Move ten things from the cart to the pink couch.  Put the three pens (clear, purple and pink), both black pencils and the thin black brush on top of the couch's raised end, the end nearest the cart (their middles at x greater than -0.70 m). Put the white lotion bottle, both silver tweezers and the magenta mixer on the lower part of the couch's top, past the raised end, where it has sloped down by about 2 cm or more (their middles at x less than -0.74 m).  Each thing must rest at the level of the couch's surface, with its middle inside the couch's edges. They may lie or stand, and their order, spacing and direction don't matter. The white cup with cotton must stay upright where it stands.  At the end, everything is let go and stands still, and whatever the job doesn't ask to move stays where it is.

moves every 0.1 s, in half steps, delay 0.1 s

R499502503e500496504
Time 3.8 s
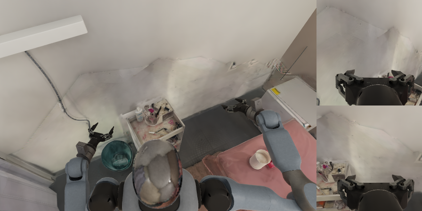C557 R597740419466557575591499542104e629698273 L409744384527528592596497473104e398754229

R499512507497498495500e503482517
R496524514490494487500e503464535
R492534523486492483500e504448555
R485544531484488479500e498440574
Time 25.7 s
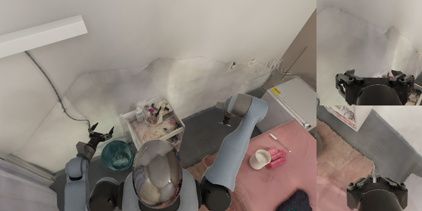C557 R609789404514598512549483585008e577644344 L409744384527528592596497473104e398754229

R680418376517574493493e527440430
R665424361518574495493e526446428
R648434351519574496493e525452426
R627444342519574496493e524460429
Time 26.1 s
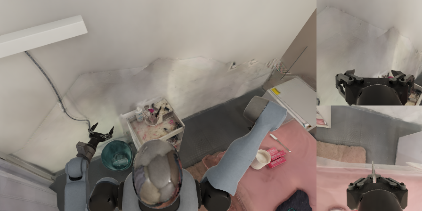C557 R645773379525596514585471545008e582633330 L409744384527528592596497473104e398754229

R607454339517572497493e523466430
R585466340516568500493e522472433
R567476345516564500493e519476436
R549484351514558501493e518482442
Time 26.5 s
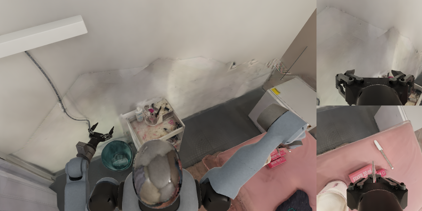C557 R666764347533594512594467494008e586626316 L409744384527528592596497473104e398754229

R534492364513552502493e516486447
R522498380510546501493e515490453
R511502397508540502493e513492458
R504504417506532503493e511494466
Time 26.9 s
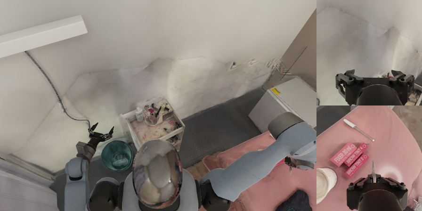C557 R673762321536593507586470458008e589623307 L409744384527528592596497473104e398754229

R502504442505522502493e508496477
R501504465503512501493e504498486
R501504486e503500494
R503502496
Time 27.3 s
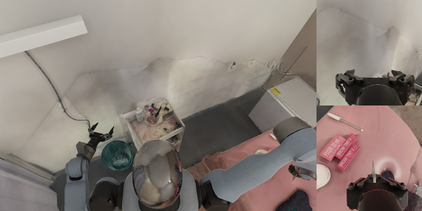C557 R673763311536593505579473446008e590622302 L409744384527528592596497473104e398754229

hold
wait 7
R504524495
R511548491
R512568489
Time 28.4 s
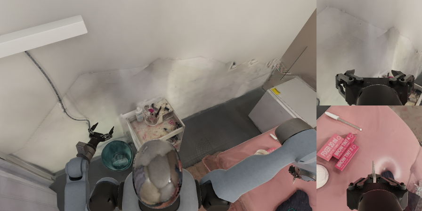C557 R674766309536593505579472445008e592624302 L409744384527528592596497473104e398754229

R514564492
R511554491
R509542495
R506534499
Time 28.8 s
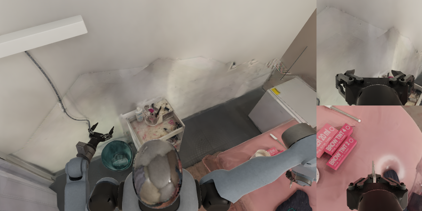C557 R677778307535593504579473445008e601631302 L409744384527528592596497473104e398754229

R504530503
R503524501
R501520502
R501516502
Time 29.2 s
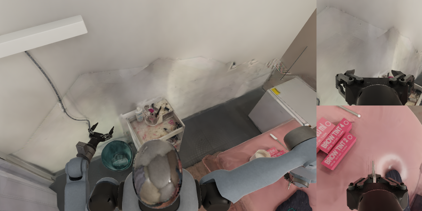C557 R677784307535593504579473445008e605635302 L409744384527528592596497473104e398754229

R501514502
R503514501
R501516502
R501512502
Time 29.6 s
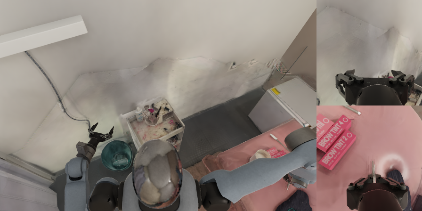C557 R678787306535593504579473445008e607637302 L409744384527528592596497473104e398754229

R501506502
hold
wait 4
R500500500500500500515
R500500500500500500515
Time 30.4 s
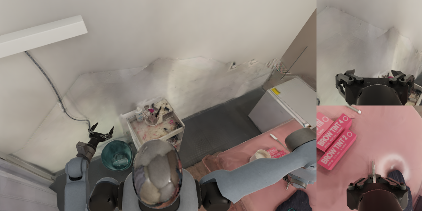C557 R678788307536593505579473445009e608638302 L409744384527528592596497473104e398754229

R500500500500500500512
hold
hold
hold
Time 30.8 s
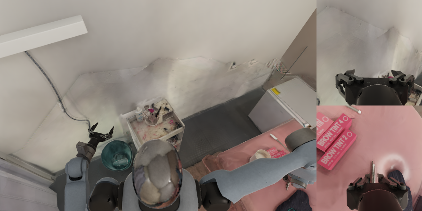C557 R678788307536593505579473445022e607638302 L409744384527528592596497473104e398754229

hold
R491478505
R483456510
R473440529
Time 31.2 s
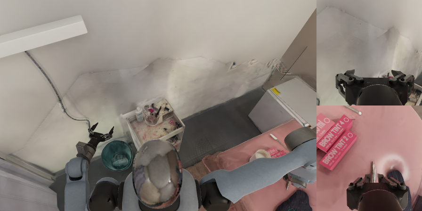C557 R677785307536593505579472446022e606636302 L409744384527528592596497473104e398754229

R468440541
R465436556
R464436559
R465434563
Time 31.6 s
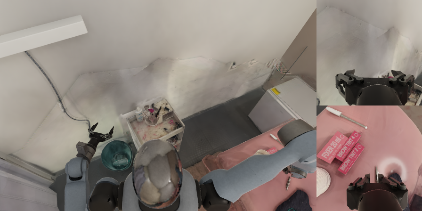C557 R672772316536593504579472445022e595627304 L409744384527528592596497473104e398754229

R466434563
R466434563
R465434561
R478462538
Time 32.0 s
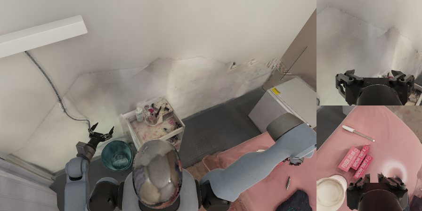C557 R666759328536593504579472445022e585620305 L409744384527528592596497473104e398754229

R491488512
R495502496
R496502497
R496502497
R496502497
R496502497
hold
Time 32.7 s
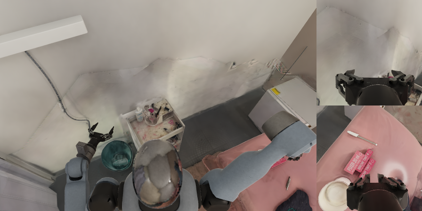C557 R664755332536593505579472445022e581618305 L409744384527528592596497473104e398754229

hold
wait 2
R501500511502498499500e498500505
R502498545503490496500e495504519
R499498592505480493500e490510540
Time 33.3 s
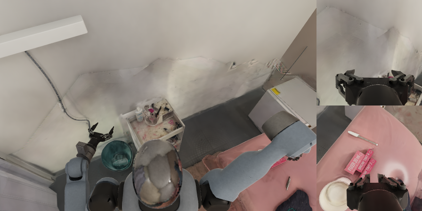C557 R664756333536593506580473446022e581618306 L409744384527528592596497473104e398754229

R492498645509470492500e487518558
R473508685512462493500e485528575
R445522717515454494500e481538589
R404542737516448500500e479550597
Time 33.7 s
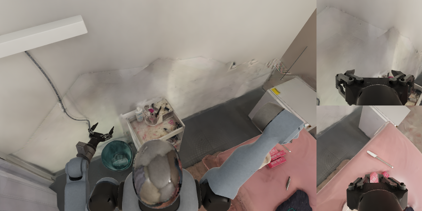C557 R659757364536591521589473463022e579623318 L409744384527528592596497473104e398754229

R359566744517444506500e477564602
R316586743519440513500e476578605
R269604721521440521500e474590602
R355564625512466514500e483558560
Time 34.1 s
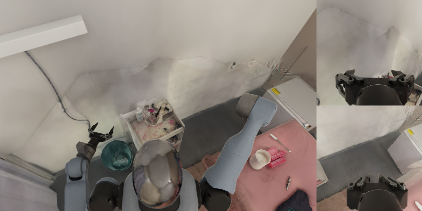C557 R626772413517588545598482498022e574635337 L409744384527528592596497473104e398754229

R333572603510468517500e483564555
R262592627518456529500e480592571
R308572583511466524500e481570552
R321564557511474524500e485572543
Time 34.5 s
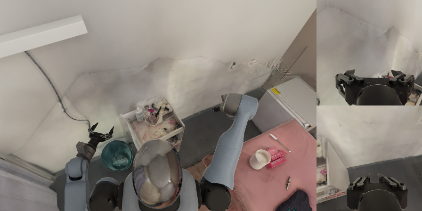C557 R586788436489583554597497524022e570651351 L409744384527528592596497473104e398754229

R261568568518470536500e482598549
R197582549516464548500e473620554
R239558530517472546500e477616541
R280538516515482542500e482606529
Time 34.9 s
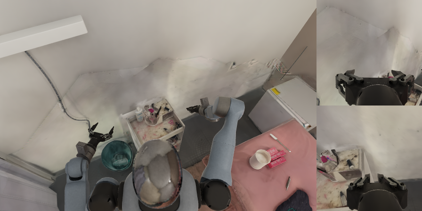C557 R537801447456569557587519545022e567669360 L409744384527528592596497473104e398754229

R317524504512488537500e483592519
R359512501510492531500e486576512
R404506501508496523500e490556506
R446502503505498513500e495534503
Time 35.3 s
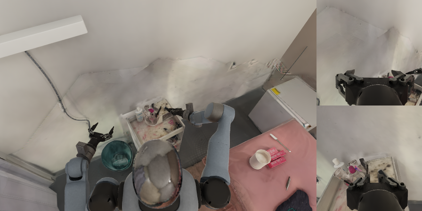C557 R503805447436551557577535554022e564686364 L409744384527528592596497473104e398754229

R479500503e498514501
R493498504
R497498502
R497498502
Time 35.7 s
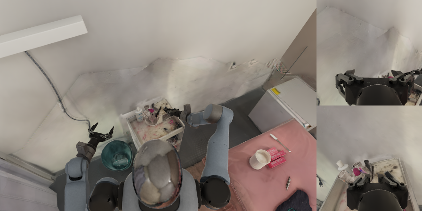C557 R498806447434548558575538555022e563690364 L409744384527528592596497473104e398754229

R497500502
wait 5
R485510513
R474518524
R477516520
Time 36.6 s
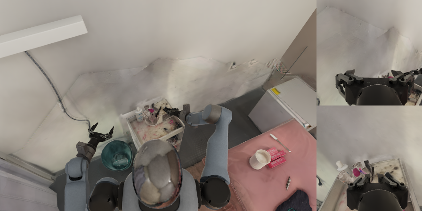C557 R496807449434548557575537555022e562692364 L409744384527528592596497473104e398754229

R486512519e518534495
R487512519e526534493
R490508519
R493508516
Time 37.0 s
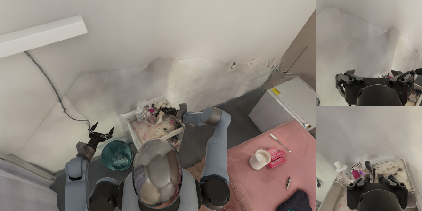C557 R492810452433548557575537555022e563698364 L409744384527528592596497473104e398754229

R492508511
R491508509
R491508509e505520497
R491508508e507520496
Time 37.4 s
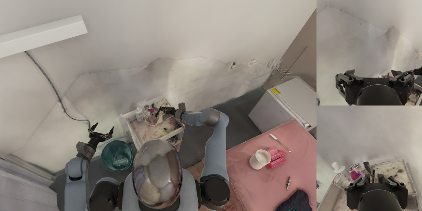C557 R490811454434548557575537555022e561701364 L409744384527528592596497473104e398754229

R499504510
R503504505
hold
hold
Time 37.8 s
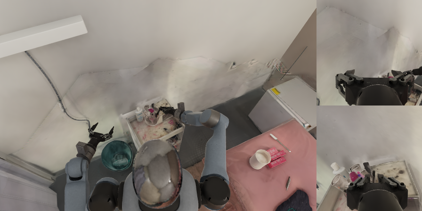C557 R489812456434548558575537555022e562704363 L409744384527528592596497473104e398754229

hold
hold
R500500500498500501478
R500500500500500500478
R501500502500500500488
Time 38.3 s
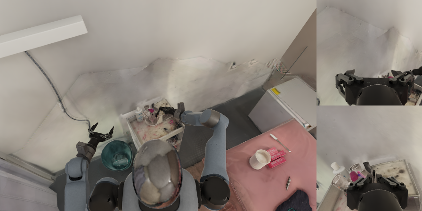C557 R489812456434548557575538555010e562704363 L409744384527528592596497473104e398754229

R502500499500500500495
R502500499500500500495
R500500500500500500495
R509474504
R519450510
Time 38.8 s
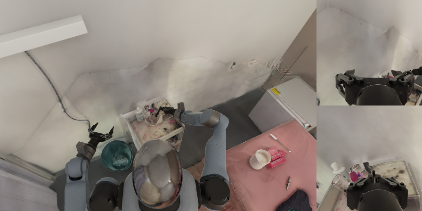C557 R489812455434548557575538555006e562702363 L409744384527528592596497473104e398754229

R531422519
R533414518
R532406516
R534404515
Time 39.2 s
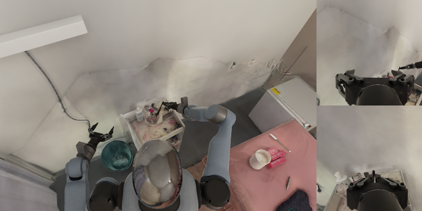C557 R495797459434548558575538555006e568691362 L409744384527528592596497473104e398754229

R531400503
R530400492
R526400485
R528402484
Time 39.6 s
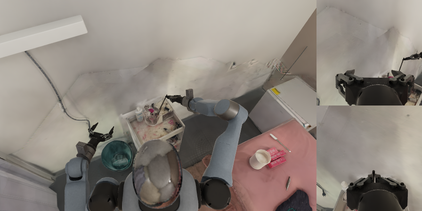C557 R501777460434548558575537555006e574676359 L409744384527528592596497473104e398754229

R515442489
R504482495
R498506492
R501504497
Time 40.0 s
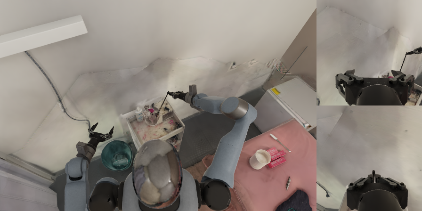C557 R504766458434547558575537555006e578667355 L409744384527528592596497473104e398754229

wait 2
R506502499501498497495e502498499
R521506497502496492495e501494497
R545508498506492483495e503486494
R569508500511488475495e506480490
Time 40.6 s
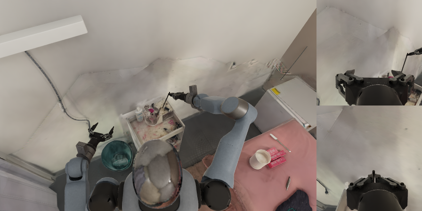C557 R506768457434550556575533557006e578667354 L409744384527528592596497473104e398754229

R594510500513486470495e507476487
R618514493512484461495e507470484
R638514489511480455495e510466481
R658512483509478451495e509464479
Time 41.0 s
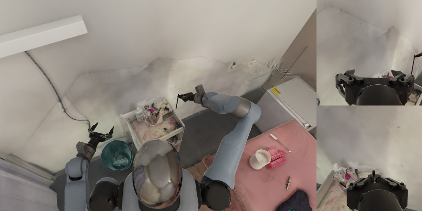C557 R526773454442562552572510569006e580662352 L409744384527528592596497473104e398754229

R682510473507476448495e510462476
R702506460503476443495e510460474
R723498448496478440495e511458471
R734488435492478440495e511460471
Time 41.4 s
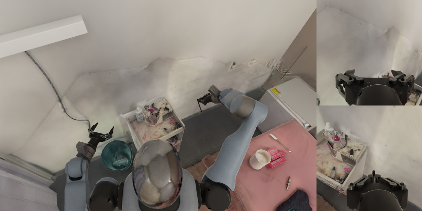C557 R564777445461581544555482581006e581654347 L409744384527528592596497473104e398754229

R745474422487480441495e512460468
R752462405483482441495e511462466
R748446395479486443495e511462466
R741434381474490446495e511466466
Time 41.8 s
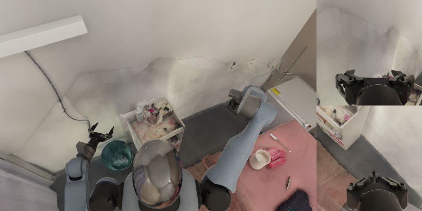C557 R615772426495595529531473591006e583646341 L409744384527528592596497473104e398754229

R725422374472492449495e511468466
R708412372472494454495e510472469
R684408374473498460495e508474470
R657410380473500465495e508478473
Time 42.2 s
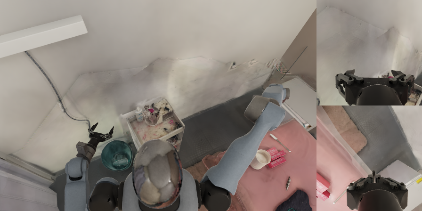C557 R660757399529595509517486597006e585640335 L409744384527528592596497473104e398754229

R629418391477502472495e507482475
R599430410483502478495e505486481
R570446433486502483495e504490486
R538468462491502491495e502494492
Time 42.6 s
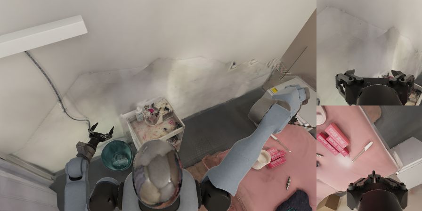C557 R685742378547588494516498599007e587637331 L409744384527528592596497473104e398754229

R514486488e503498496
R504494500
hold
hold
